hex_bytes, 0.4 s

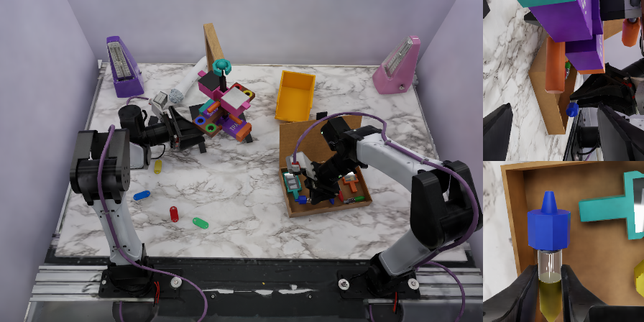R 207 880 392, -55 81 -20, -8 19 98, 13. L -105 826 565, 90 11 42, 19 -97 -15, 52. Camera 936, 1 87 50, 100 -1 0

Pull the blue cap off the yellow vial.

804801805800800800FFF80080080080080080061A
